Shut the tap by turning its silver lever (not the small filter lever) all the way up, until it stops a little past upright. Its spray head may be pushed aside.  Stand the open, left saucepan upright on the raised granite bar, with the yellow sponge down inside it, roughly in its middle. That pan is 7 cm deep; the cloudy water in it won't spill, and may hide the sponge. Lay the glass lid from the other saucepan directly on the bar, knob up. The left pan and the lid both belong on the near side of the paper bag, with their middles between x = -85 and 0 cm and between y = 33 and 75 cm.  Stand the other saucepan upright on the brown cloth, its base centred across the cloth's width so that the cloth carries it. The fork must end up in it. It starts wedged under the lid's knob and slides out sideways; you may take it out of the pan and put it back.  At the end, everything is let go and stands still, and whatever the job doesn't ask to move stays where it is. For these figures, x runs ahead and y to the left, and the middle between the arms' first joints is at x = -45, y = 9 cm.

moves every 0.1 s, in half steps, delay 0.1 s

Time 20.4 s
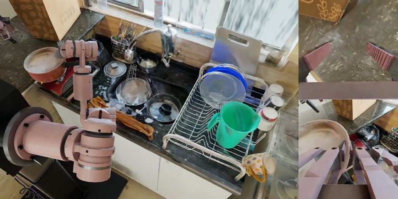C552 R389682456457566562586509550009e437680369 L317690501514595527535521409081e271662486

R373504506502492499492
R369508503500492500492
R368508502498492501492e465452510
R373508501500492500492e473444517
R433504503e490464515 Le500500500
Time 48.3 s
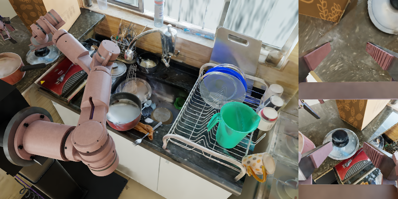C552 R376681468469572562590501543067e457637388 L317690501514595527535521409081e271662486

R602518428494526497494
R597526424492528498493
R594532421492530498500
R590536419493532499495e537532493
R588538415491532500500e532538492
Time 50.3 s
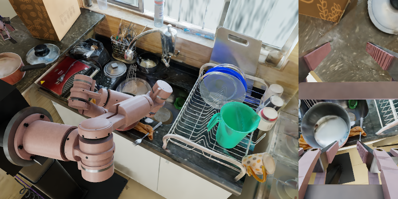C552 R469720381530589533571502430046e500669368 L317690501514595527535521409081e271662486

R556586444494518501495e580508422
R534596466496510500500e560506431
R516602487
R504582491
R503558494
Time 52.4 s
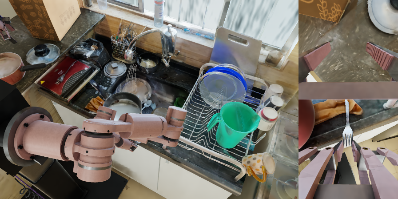C552 R478755375532590529565501424021e515677346 L317690501514595527535521409081e271662486

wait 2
R499480498
R498458496
R497422499500496500490
R497396499500492500490
R490388508503490501490
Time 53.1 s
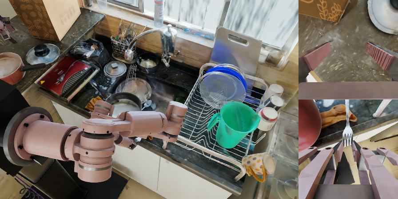C552 R478740373532591527567499426021e514672353 L317690501514595527535521409081e271662486

R485386515503488501490
R459420534497482504490
R435452552497476506490e465448565
R416478562495474507490e461458558
R404494571492470507490
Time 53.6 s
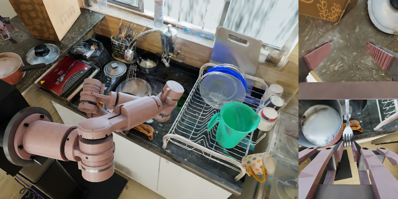C552 R465722383523592530580500439021e507662367 L317690501514595527535521409081e271662486

R420500558489476509490
R440500544489484509490
R470504528473492517490
R491508516456498524490
R504510516456504524490
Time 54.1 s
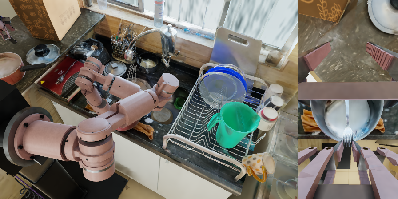C552 R451723393506599511588499453021e504659371 L317690501514595527535521409081e271662486

R503512514460504522490e508516486
R505518513472502515490e498520492
R506522511482502510490
R503514505493500504490
hold
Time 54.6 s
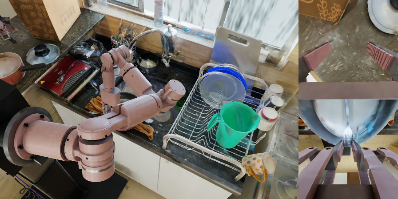C552 R453728396494599488588499452021e507661369 L317690501514595527535521409081e271662486

hold
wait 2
R500498500500500500516
R500498500500500500516
R500496500500500500519
R500496500500500500509
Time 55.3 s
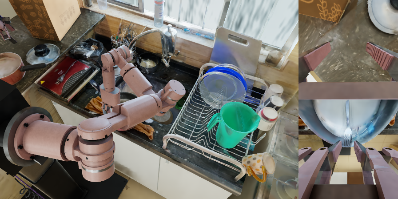C552 R453727396494599488588500452036e507661369 L317690501514595527535521409081e271662486

R506482494504500498500
R510470490507500496500
R516456484512500493500
R519446480516500491500
R516454484512500493500
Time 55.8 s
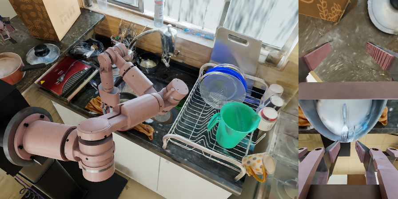C552 R455719392498600496587500451039e509658368 L317690501514595527535521409081e271662486

R512464489509500495500
R506480494505500497500
R503494501
hold
hold
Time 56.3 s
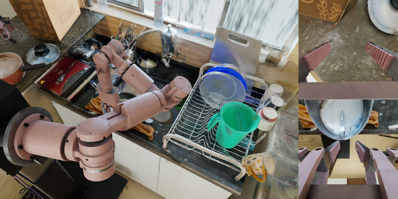C552 R456714391500600500587500451039e511654368 L317690501514595527535521409081e271662486

hold
hold
hold
hold
hold
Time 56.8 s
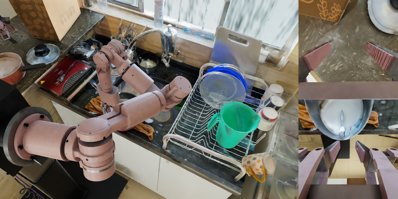C552 R456714391500600500587500451039e511654368 L317690501514595527535521409081e271662486

hold
hold
hold
hold
hold
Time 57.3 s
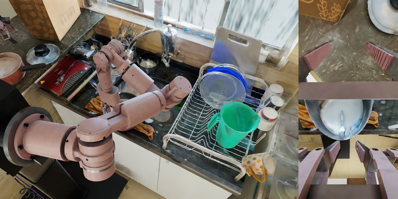C552 R457714391500600500587500451039e511654368 L317690501514595527535521409081e271662486

done
